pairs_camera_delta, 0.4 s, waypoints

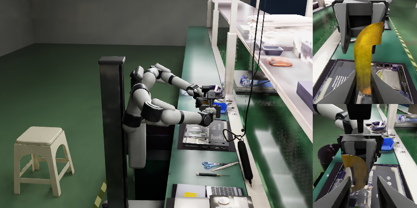R 282 23 1840, 3 -21 98, 100 1 -3, 35. L 276 36 1884, -1 51 -86, -100 0 1, 18. Base. Camera 832, 0 -94 -34

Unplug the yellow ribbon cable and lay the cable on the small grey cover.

R: position x=+1 y=-7 z=+16 rotation rx=+0.7 ry=+0.0 rz=-0.2 grip=+1 | L: position x=+0 y=+0 z=+0 grip=-5 | base forward=+0 left=+0 turn_left=+0.0
